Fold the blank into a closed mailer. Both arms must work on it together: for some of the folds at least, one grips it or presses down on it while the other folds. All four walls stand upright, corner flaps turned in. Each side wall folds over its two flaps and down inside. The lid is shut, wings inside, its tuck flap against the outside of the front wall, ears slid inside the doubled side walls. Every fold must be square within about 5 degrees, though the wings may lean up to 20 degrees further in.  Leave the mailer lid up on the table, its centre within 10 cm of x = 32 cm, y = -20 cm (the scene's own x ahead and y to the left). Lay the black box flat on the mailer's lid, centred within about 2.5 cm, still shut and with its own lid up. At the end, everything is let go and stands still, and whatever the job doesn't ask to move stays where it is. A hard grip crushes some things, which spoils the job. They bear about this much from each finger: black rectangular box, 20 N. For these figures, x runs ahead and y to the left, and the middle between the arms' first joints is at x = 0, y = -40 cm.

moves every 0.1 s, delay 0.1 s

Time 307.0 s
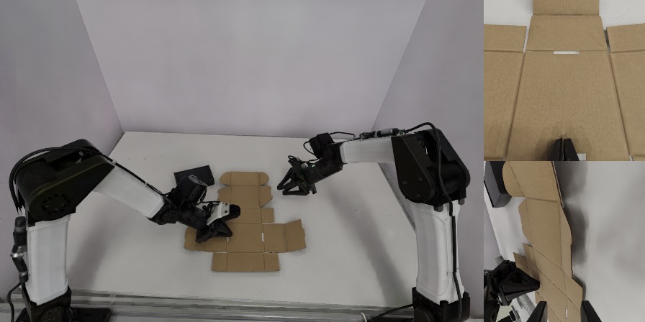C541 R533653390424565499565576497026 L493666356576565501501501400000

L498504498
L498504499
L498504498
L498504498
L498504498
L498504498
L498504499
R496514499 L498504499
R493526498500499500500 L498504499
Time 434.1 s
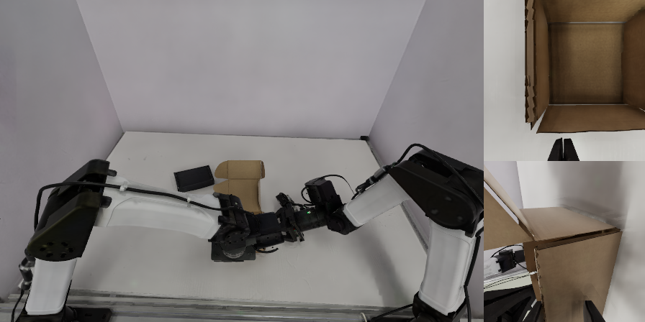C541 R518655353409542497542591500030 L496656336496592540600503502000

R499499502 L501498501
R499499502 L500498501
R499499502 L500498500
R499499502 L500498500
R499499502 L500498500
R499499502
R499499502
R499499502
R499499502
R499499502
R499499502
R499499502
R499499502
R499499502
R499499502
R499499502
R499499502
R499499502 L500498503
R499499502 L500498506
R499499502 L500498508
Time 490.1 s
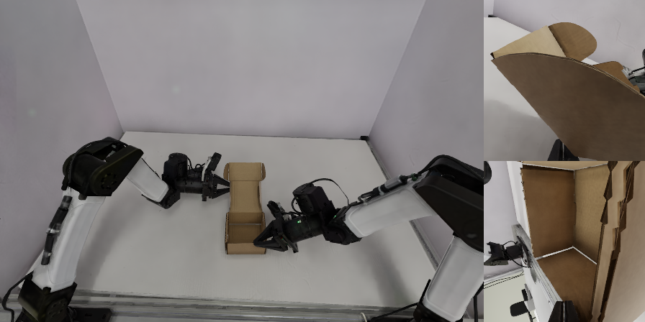C541 R510651341414550497550586500000 L496650389599512503507461408000

R500504500
R501504500
R501504499
R501504498
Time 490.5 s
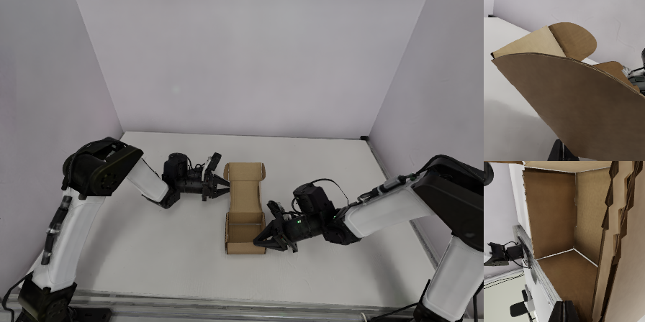C541 R510651342413550498550587500000 L496650389599512503507461408000

R501504498
R501504498
R501504498
R501503498
R501503498
R501503498
R501503498
R501503498
R501503498
R501503498
R501503498
R501503499
R502503499
R502503499
R502503499
R501503499
R501503499
R501503499
R501503499
R502503499
R501502499
R502503500
R501502500 L500490496502500500500
L499481492503500500500
L499470486508501500500
L499458481512501500500
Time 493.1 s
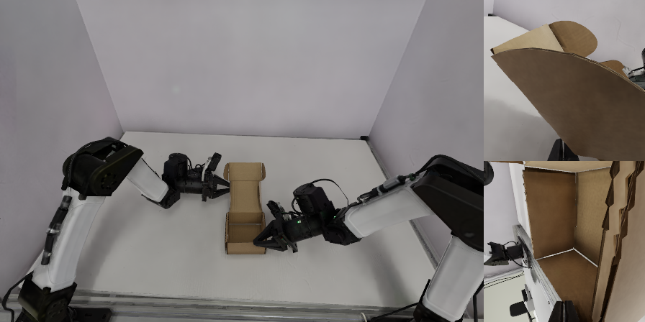C541 R510651342413550498550587501000 L495650388599513503508460408000

L501451475517501499500
L501453471519501499500
L501464469517501500500
L500475470515500500500
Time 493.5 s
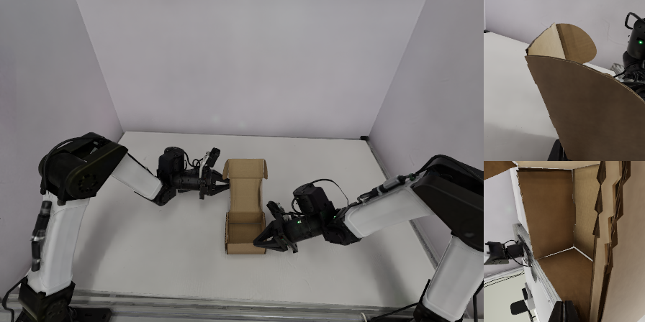C541 R510651341413549497549587500000 L496638380599512502505475403000

L499482474513500501500
L498487482509499500500
L498488485509499501500
L498489487508499501500
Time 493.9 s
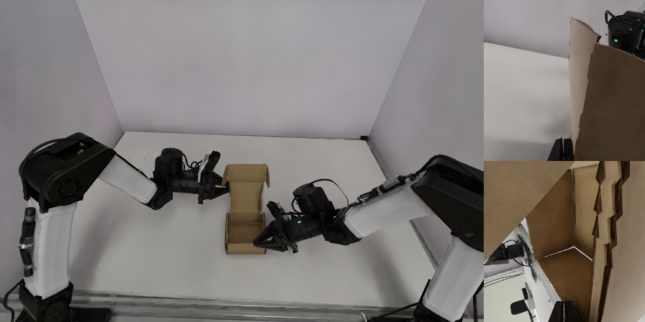C541 R510651341413549496549587500000 L496635374599513501504483402000

L498490485508499501500
L498489485507499501500
L498491485506499501500
L498491486506499501500
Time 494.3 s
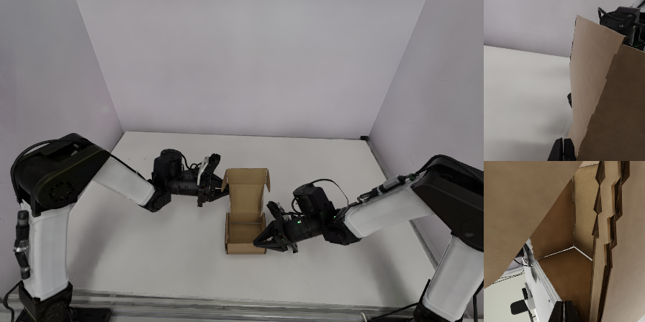C541 R510651341413549496549587500000 L496634371599514502503488401000

L498491487506499501500
L498492488505499501500
L497492491504499500500
L497493494503499500500
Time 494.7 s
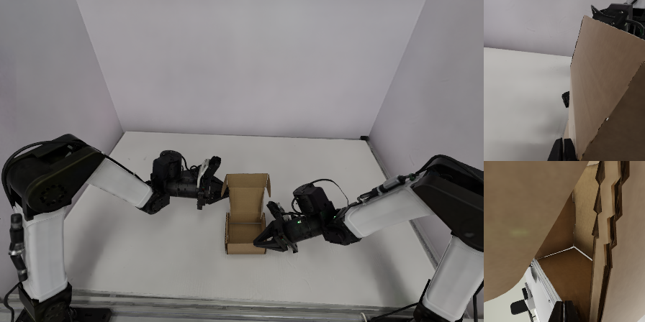C541 R510651341413549496549587500000 L497633368599515502503491400000

L497494495
L497493495
L497493496
L498493496
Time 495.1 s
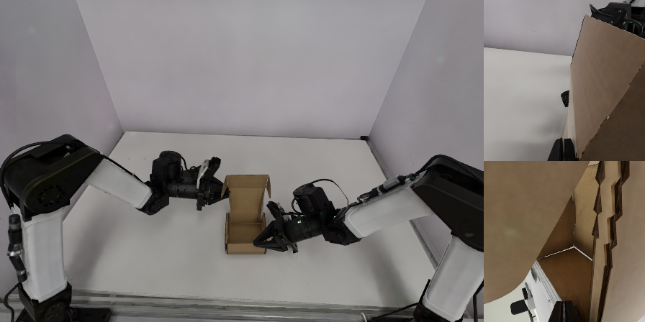C541 R510651341413549496549587500000 L496633368599515503504492400000

L499495498
hold
hold
hold
